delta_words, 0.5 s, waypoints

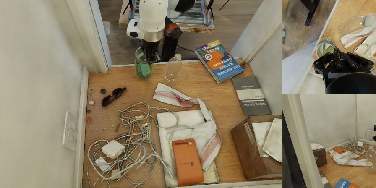R 36 655 497, 0 100 3, 56 2 -83, 11. Camera 815, 0 89 45, 100 0 0

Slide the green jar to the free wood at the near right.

R left 5 up 1 near 3 tipnear 1 ccw 1 close 10
